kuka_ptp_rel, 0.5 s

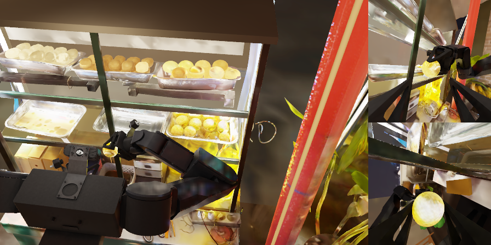R joints -53 30 51 -128 -134 -60 25, 336 26 88, 14 84 -52, 17 -54 -83, 57. L joints 37 -55 -93 127 54 23 47, 292 86 65, 59 -68 42, -80 -58 18, 78. Camera -482 -360 1036, 72 10 -69, 13 -99 0

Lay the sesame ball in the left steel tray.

R: PTP_REL {A1 0.42, A2 -2.31, A3 -0.97, A4 0.13, A5 0.78, A6 -2.75, A7 1.15}
R: GRIP(55.0)
L: PTP_REL {A1 -0.10, A2 0.03, A3 0.09, A4 0.03, A5 -0.08, A6 0.02, A7 -0.08}
L: GRIP(78.6)
